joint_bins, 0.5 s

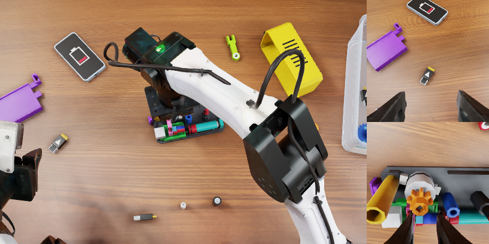R joints 43 130 108 -70 2 28, 319 38 65, -1 -3 -100, 22 -97 3, 20. L joints 43 41 40 -56 34 41, 200 307 185, 70 -10 -70, -14 -99 1, 43. Camera 19 35 906, 31 -2 -95, -1 -100 1

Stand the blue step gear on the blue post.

128 128 131 128 128 128 51 128 128 128 128 128 128 117
